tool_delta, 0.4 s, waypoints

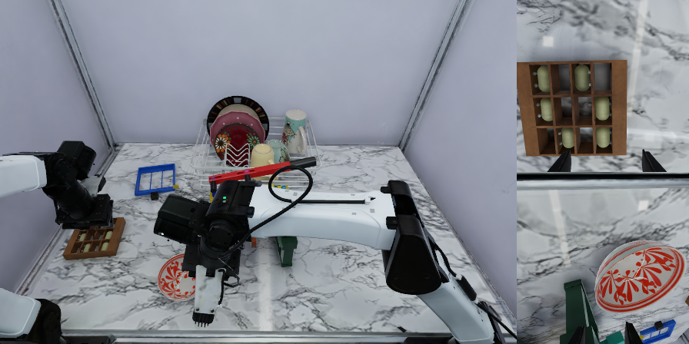R -97 534 317, -24 95 21, -97 -24 -1, 29. L -394 562 458, -3 97 26, 99 0 12, 54. Camera 652, 1 64 77, 100 -2 0

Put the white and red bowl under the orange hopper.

R496497505503495499501 L500500500500500500501
